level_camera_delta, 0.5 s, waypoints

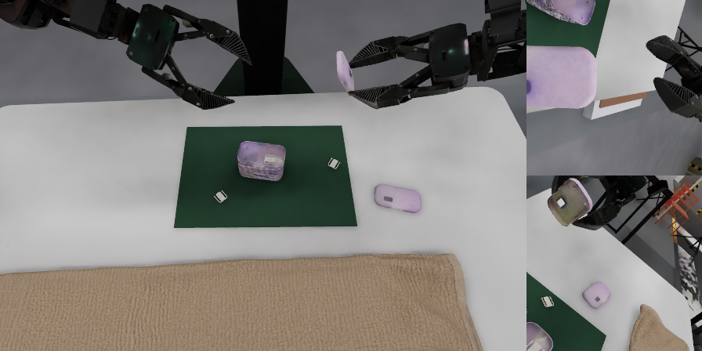R -36 366 359, 89 41 -21, -44 62 -65, 61. L 149 392 391, -89 43 16, 3 -29 96, 46. Camera 559, 0 88 47, 100 1 0

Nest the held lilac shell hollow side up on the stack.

R498491519485484478501 L437487503512488523493
